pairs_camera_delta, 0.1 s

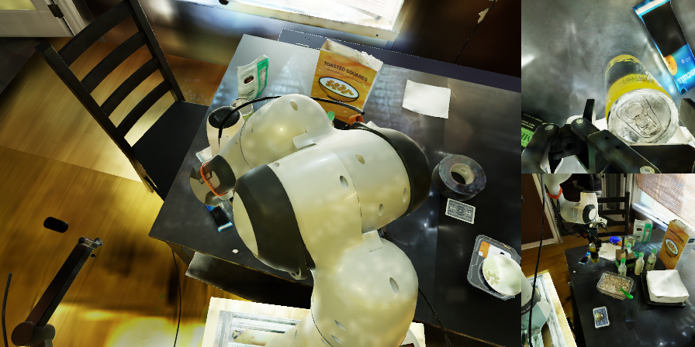R -79 36 1015, 1 46 89, -100 -2 2, 80. Camera 1035, 0 -46 -89

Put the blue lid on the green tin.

position x=+1 y=+0 z=-3 rotation rx=-0.2 ry=-0.3 rz=+0.1 grip=-1
